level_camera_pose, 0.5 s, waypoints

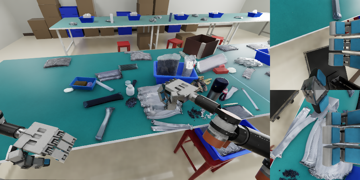R 168 489 434, -3 100 -5, 1 -5 -100, 0, tips -97 -74 129, -83 -87 117, -50 -87 91, -26 -103 87. L -348 574 185, 3 100 4, 95 -4 31, 18, tips -99 70 133, -89 98 124, -63 114 123, -35 126 114. Base. Head 0 41. Camera 655, 0 66 75, 100 -1 0
R542622358497600495501495400000t500500500i500500500m500500500r500500500 L413643296503600504595496531018t500500500i500500500m500500500r500500500 B500500500 E500500

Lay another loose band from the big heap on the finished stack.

L413643296503600504595496531019i500499499m500499500r500499499 B497524517
